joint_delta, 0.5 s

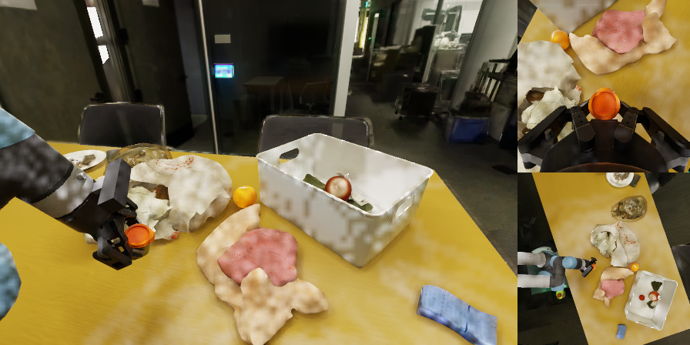R joints -195 -119 139 -136 -93 42, 377 27 121, 40 -16 -90, -78 -57 -25, 45. Camera 116 -335 470, 81 33 -48, 36 -93 -3

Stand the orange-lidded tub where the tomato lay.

R443485489465403418460
